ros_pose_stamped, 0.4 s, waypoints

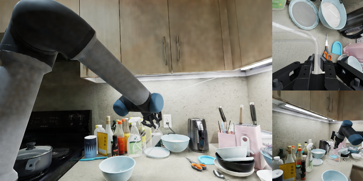R 677 17 248, 57 -16 -80, 57 -62 53, 8. Camera -33 -301 395, 84 53 8, 54 -84 -4
pose: {position: {x: 0.6771, y: 0.0173, z: 0.2480}, orientation: {x: 0.868, y: 0.386, z: 0.242, w: 0.199}}
gripper: {position: 0.0081}

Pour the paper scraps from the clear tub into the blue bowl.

pose: {position: {x: 0.7245, y: -0.0612, z: 0.1191}, orientation: {x: 0.946, y: 0.272, z: 0.153, w: -0.090}}
gripper: {position: 0.0000}
